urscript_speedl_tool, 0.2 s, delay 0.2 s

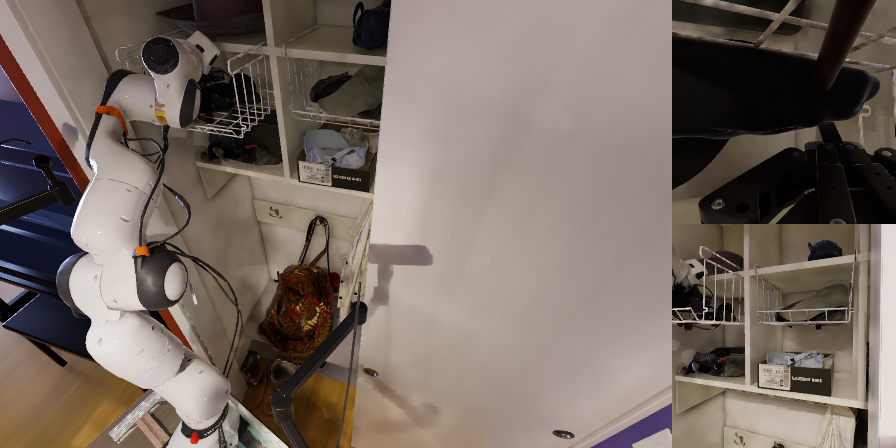R -380 310 998, -11 41 90, -99 0 -12, 1. Camera 575, 0 66 75, 100 0 0

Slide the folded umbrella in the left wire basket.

speedl(in_tool([0.027, 0.000, 0.017, 0.02, 0.14, 0.02]), a=5)
rq_move(254)
